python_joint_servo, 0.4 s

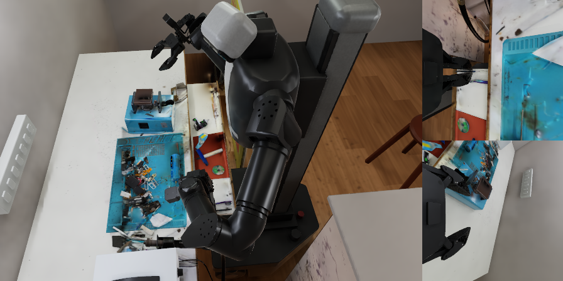R joints 4 -7 -47 -130 31 47 93, 374 -442 205, 76 32 -57, 39 -92 0, 92. L joints -64 60 -110 -121 146 18 65, 159 195 -22, -26 0 -97, 0 -100 -1, 6. Camera 221 716 1107, -6 -61 -79, -100 9 0
right.servo_j([0.071, -0.126, -0.823, -2.276, 0.533, 0.826, 1.624])
right.gripper.move(0.092)
left.servo_j([-1.114, 1.048, -1.923, -2.108, 2.541, 0.321, 1.131])
left.gripper.move(0.006)

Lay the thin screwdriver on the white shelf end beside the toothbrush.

left.servo_j([-1.105, 1.030, -1.927, -2.086, 2.531, 0.324, 1.117])
left.gripper.move(0.000)
